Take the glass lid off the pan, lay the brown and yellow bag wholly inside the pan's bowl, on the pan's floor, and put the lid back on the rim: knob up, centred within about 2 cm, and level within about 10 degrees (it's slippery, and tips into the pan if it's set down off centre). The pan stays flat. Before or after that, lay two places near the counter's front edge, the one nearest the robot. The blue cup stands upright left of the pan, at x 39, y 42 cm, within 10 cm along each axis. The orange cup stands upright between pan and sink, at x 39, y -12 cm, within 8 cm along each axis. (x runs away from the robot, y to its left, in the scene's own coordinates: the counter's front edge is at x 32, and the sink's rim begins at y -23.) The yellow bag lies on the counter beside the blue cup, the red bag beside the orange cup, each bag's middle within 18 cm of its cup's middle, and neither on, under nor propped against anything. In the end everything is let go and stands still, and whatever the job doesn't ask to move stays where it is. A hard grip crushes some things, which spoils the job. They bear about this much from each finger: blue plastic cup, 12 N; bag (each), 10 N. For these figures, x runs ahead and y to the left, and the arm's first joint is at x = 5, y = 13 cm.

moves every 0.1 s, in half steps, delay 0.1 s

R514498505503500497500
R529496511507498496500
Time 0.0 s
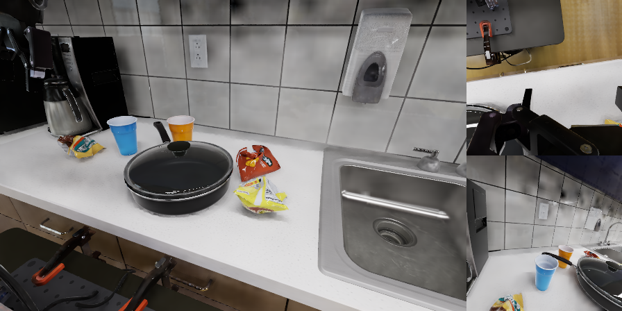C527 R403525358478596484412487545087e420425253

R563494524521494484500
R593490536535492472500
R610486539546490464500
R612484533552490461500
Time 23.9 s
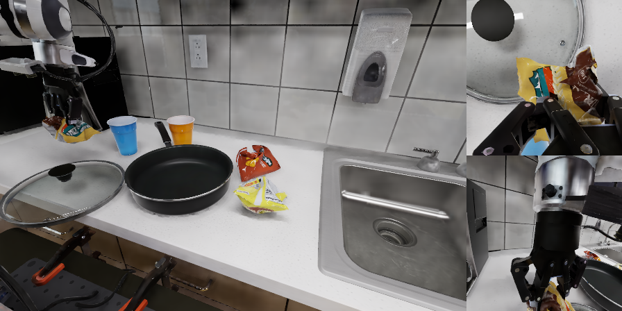C527 R382563405491598485411499545041e425433320

R562488407500496500500
R596480376501494499500
R620472357503492497500
R647470364504492496500
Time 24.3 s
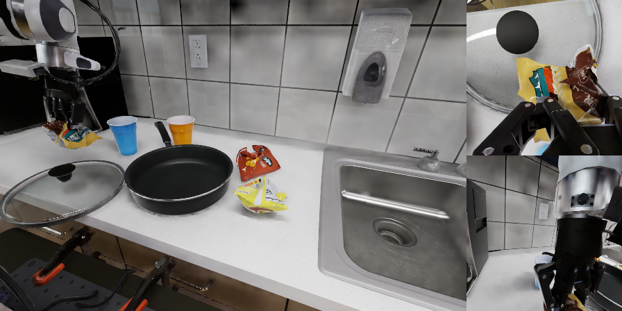C527 R389563395490598482410498544041e425430313

R666470376506492494500
R682476406506492494500
R688480431506492494500
R689488465504492496500
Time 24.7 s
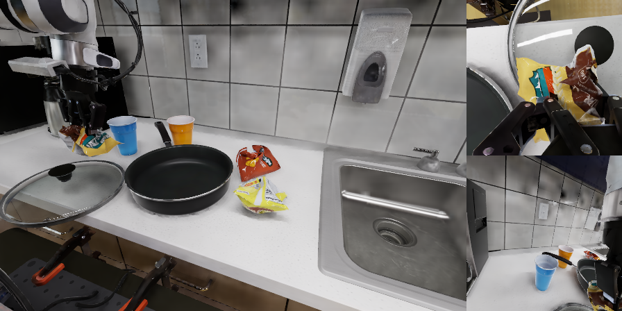C527 R413560380491598483409499541041e425424297

R686494488503492497500
R685510506503490497500
R683526515500490497500
R665562522500490497500
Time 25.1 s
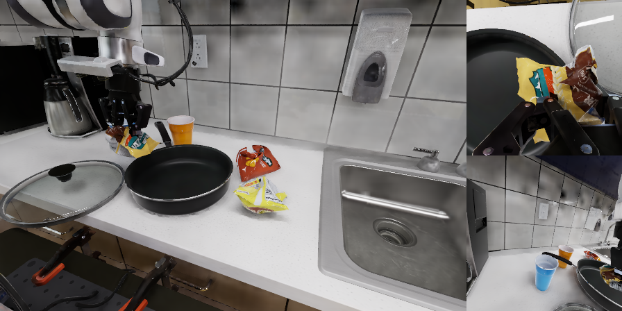C527 R441559378492599485408498539041e429423294

R646594529497492497500
R602612526496492499500
R568620524496494499500
R537602519496494499500
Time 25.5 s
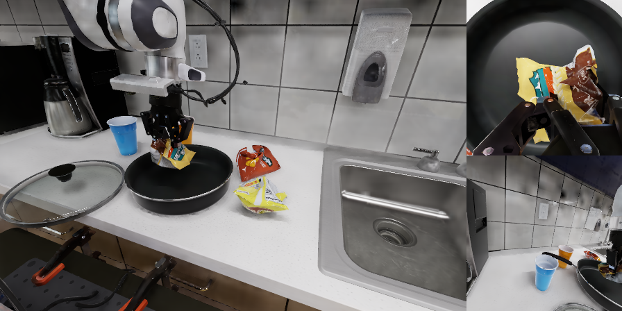C527 R461570380493599486407498537041e438426303

R520580517497494497500
R513554512497494497500
R512536511
R511522508
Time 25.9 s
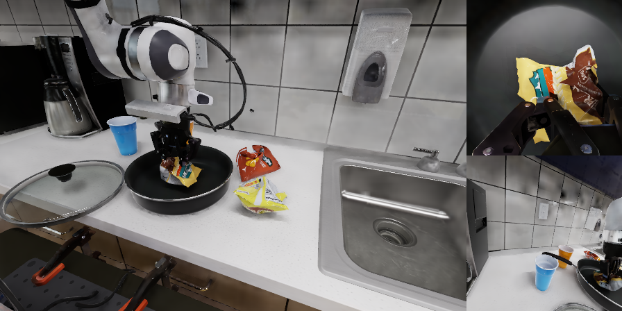C527 R463582381492598484407498536041e444431313

R511516505
R510510504
R510506504
R509504503498498496535
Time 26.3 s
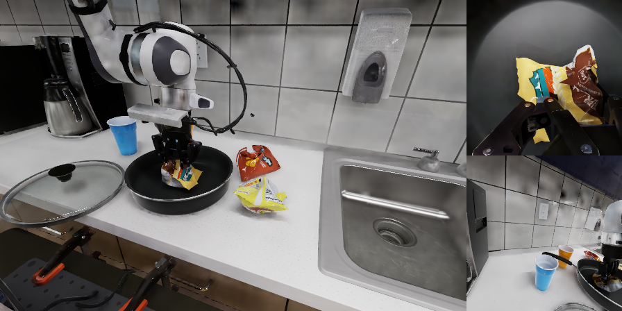C527 R463584382492598484407498536041e445433315

R509504503498498496535
R507504501498500496532
R504504501500500497522
R501504501499502499513
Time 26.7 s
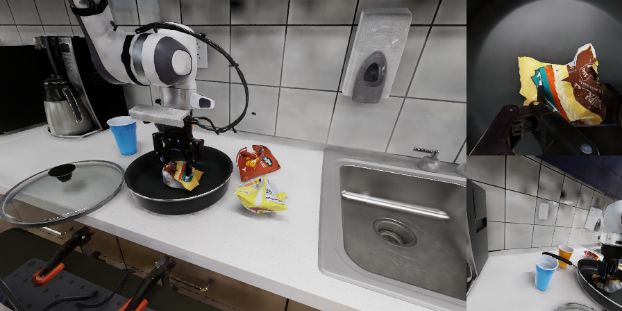C527 R465584382493598484406499534068e445433315

hold
hold
hold
hold
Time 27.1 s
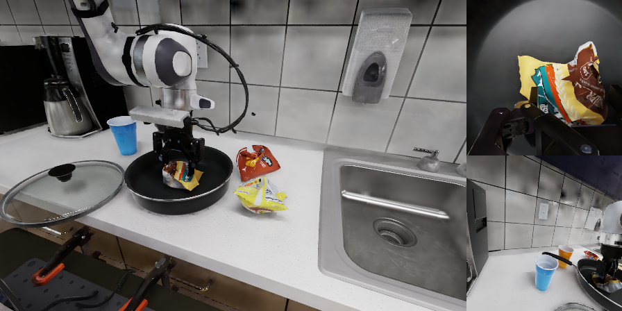C527 R465585382493598484406500535076e445433316

hold
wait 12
R499484499
R499470499
R484434499
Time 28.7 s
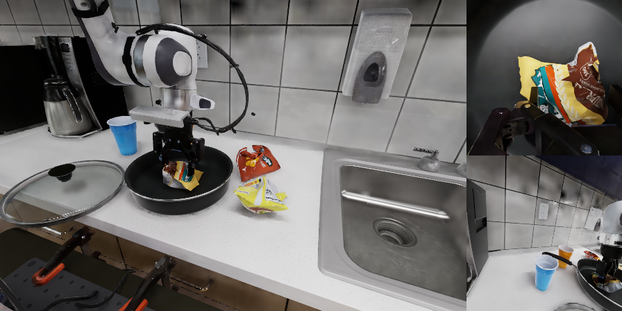C527 R465584382493598483406500535076e445433316

R470402496
R418394490507500498511
R371396484510500498511
R327430473514500497508
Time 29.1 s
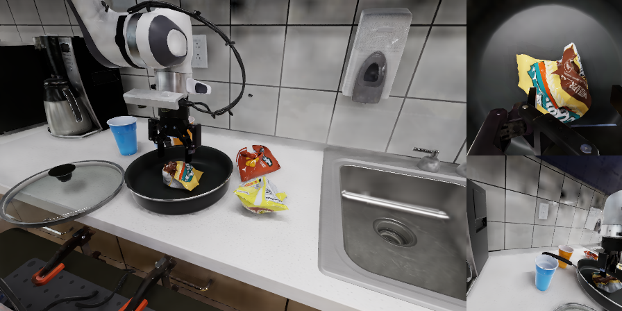C527 R461574383494598483406500535083e441429310

R307460459515502495500
R305488455517502494500
R311506457520502494500
R318514461521504495500
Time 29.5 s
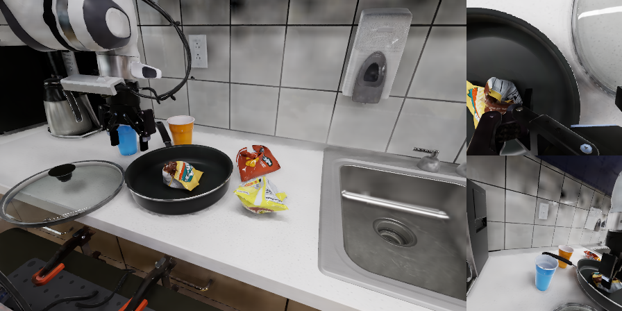C527 R432568381497599488406501533087e430424300

R322518466520504497500
R344516469517504497500
R364512475516504498500
R405508484511504500500
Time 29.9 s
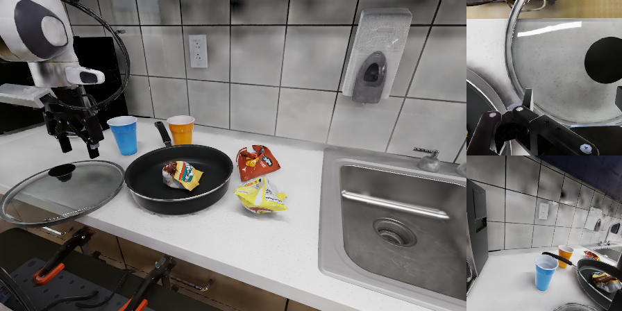C527 R405570376499600496406501533087e423423297

R438508490508502500500
R470506496506502500500
R489506500
R496508502
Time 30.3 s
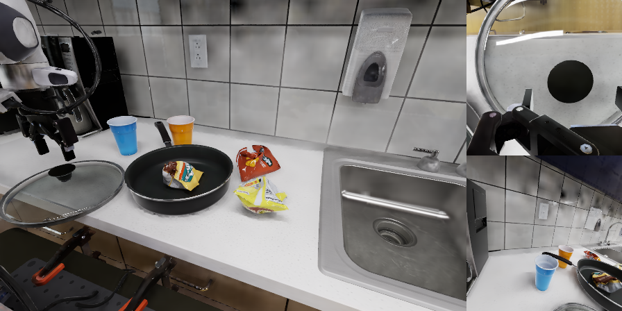C527 R394570374500600498406501534087e421423296

R497508503
R497508503
R497506500
R500506497
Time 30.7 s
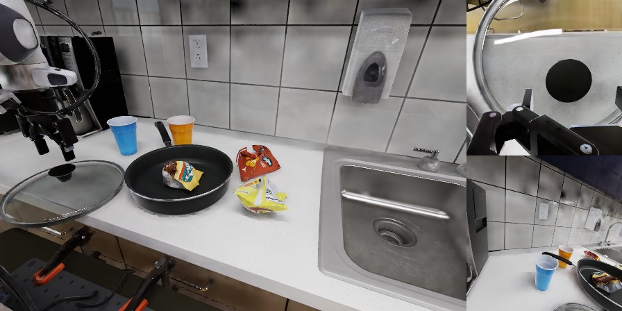C527 R394571375500600499406500535087e421424296

hold
hold
hold
R503498503
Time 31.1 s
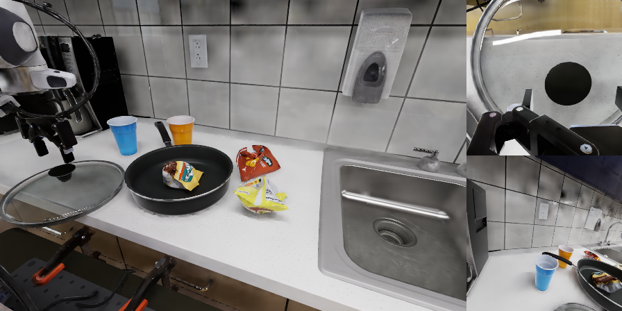C527 R394571374499600500406500535087e421424297

R503498503
hold
hold
hold
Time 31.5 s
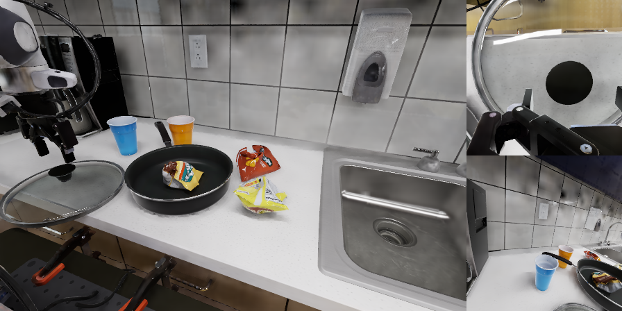C527 R394571374500600500406500535087e421424297

hold
R500512500
R501528501
R500544500
R500558497
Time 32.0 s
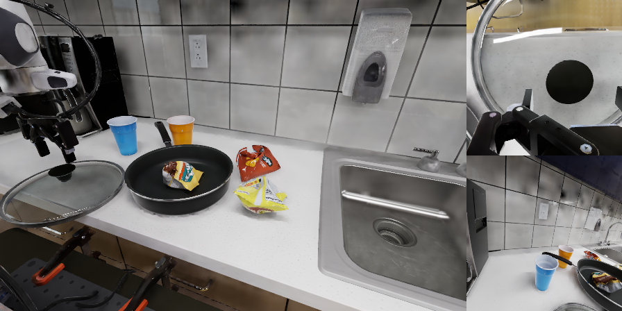C527 R394572375500600501406500534087e421424298

R500556497
R501550499
R500536500
R500526503
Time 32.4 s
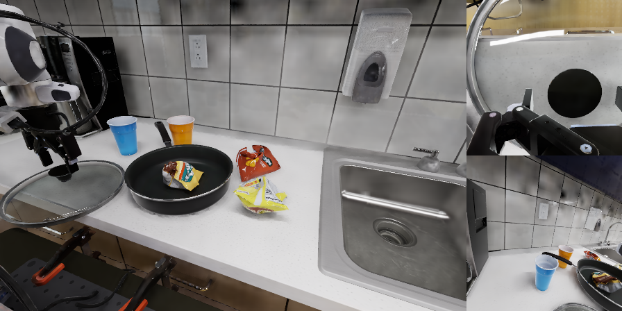C527 R394579374500600500406500534087e423426305

R499514504
R497508506
R497506506
R497504506
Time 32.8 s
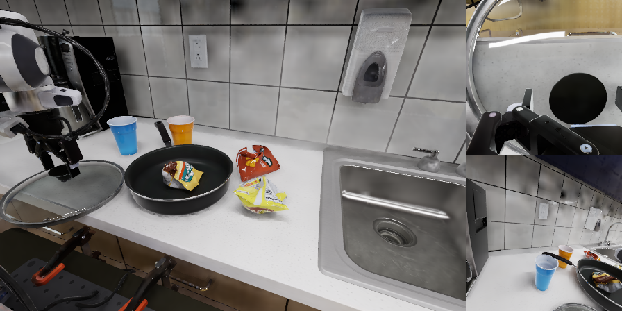C527 R394581374500600500406500535087e423427307

R499504504500500500460
R499504504500500500460
R497504503500500500460
R496504502500500500460
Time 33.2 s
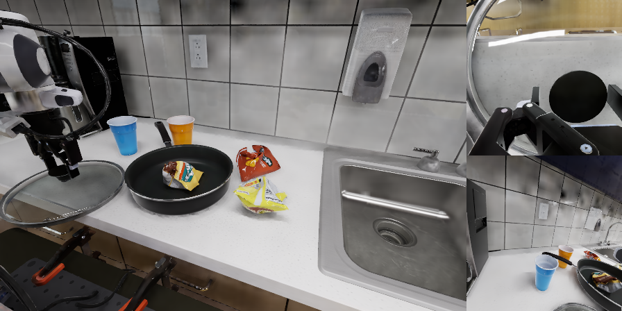C527 R394581374500600500406500535068e423427307

R497502500500500500460
R500502497500500500460
R500502497500500500460
R500502497500500500460
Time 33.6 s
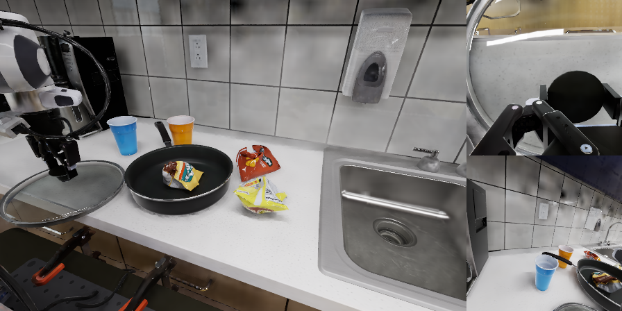C527 R394581375500600501406499535059e423427308

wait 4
R500496497
R500490497
R500470497
R501452499
R510408498
R518368501
R547332509
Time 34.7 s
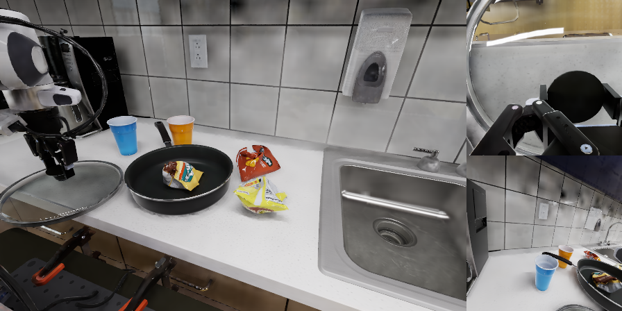C527 R393579374498600498407499536059e422426304

R570310511504496496490
R603320511506496497490
R626338510506496497490
R647374508506496500490
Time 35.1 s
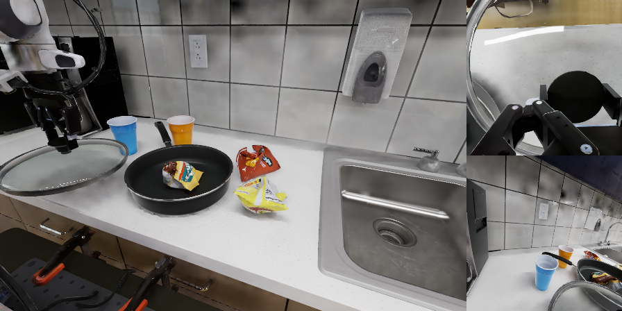C527 R402559376500600498407501536059e420422286

R657406507
R661438508
R663458509
R664470511
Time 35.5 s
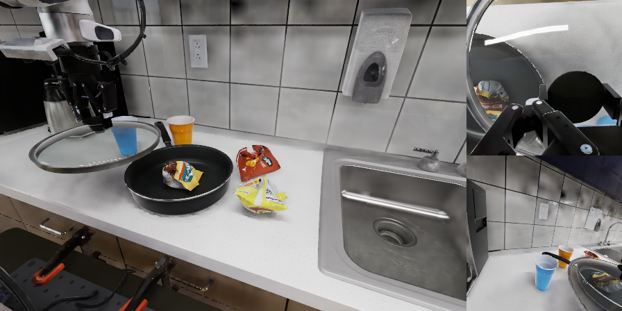C527 R426549378500600500407500537059e422421277

R664474513500494500490
R662482519500494500490
R662488528501494501490
R639508528503494500490
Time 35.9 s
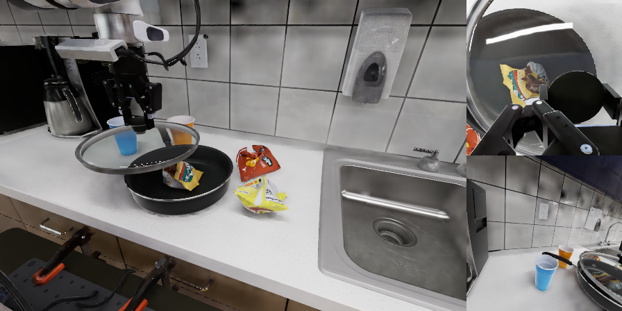C527 R450549377500600499407500538059e426421280

R618526530503494500490
R576530528503492500490
R542526526503492500490
R520506525503492500490
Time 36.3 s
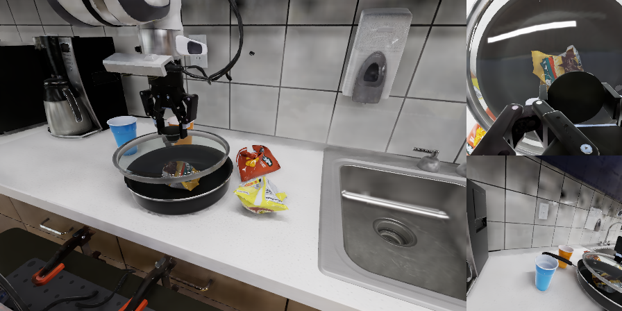C527 R466556378499600498407500538059e431422288

R512486522506494500490
R510472521506494500490
R510464518507494498490
R509464517507494498490
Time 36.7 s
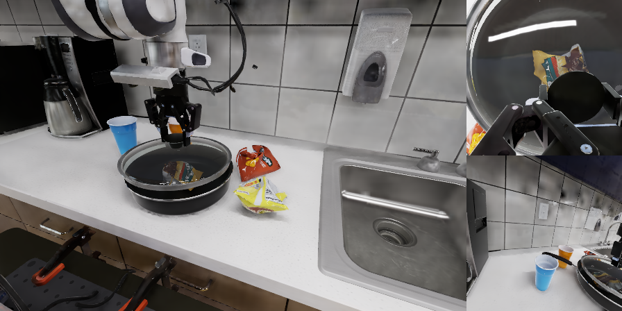C527 R467560379499600497407500537059e434423293

R510464515507494498490
R507468513506494500490
R504474504
R499484499
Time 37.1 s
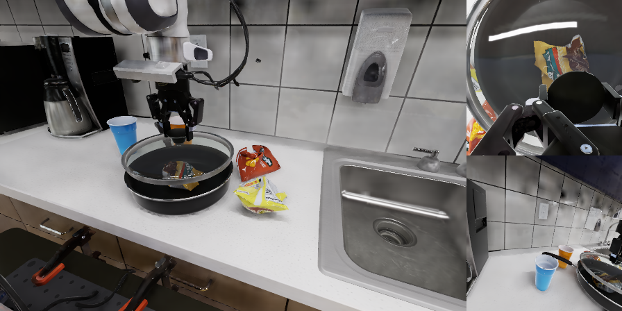C527 R468557382500600500406500535059e433423292

R494492494
R490500493
R491504495
R496504496
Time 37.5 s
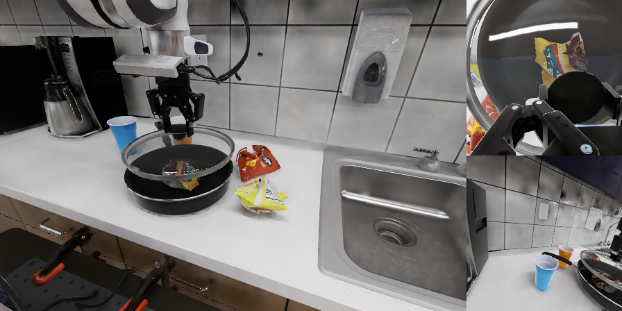C527 R468555382500600500406500534059e432422291

R498504496
R500504497
hold
hold
